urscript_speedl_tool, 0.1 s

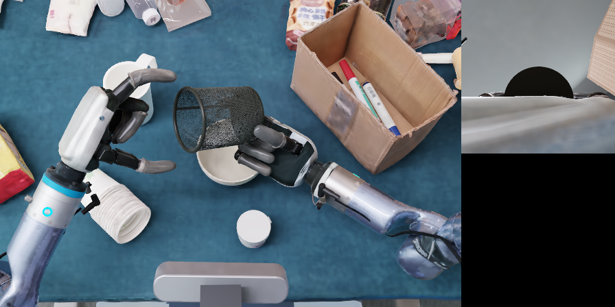R 23 662 362, -49 -85 20, -50 46 73, 82, tips -18 80 132, -30 151 144, -34 76 91, -46 75 79, -60 76 58. L -77 607 323, 100 5 0, 3 -64 77, 103, tips 7 69 136, 16 163 136, 25 79 87, 42 76 78, 55 79 64. Camera 859, 1 91 42, 100 -1 0

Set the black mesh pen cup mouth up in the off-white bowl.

speedl(in_tool([0.000, 0.002, -0.003, 0.00, 0.00, 0.00]), a=5) # right
rq_move(164) # right
set_thumb([0.000, 0.000, 0.000]) # right
set_index([0.000, 0.000, 0.000]) # right
set_middle([0.000, 0.000, 0.000]) # right
set_ring([0.000, 0.000, 0.000]) # right
set_little([0.000, 0.000, 0.000]) # right
speedl(in_tool([0.000, 0.000, 0.000, 0.00, 0.00, 0.00]), a=5) # left
rq_move(0) # left
set_thumb([0.000, 0.000, 0.000]) # left
set_index([0.000, 0.000, 0.000]) # left
set_middle([0.000, 0.000, 0.000]) # left
set_ring([0.000, 0.000, 0.000]) # left
set_little([0.000, 0.000, 0.000]) # left
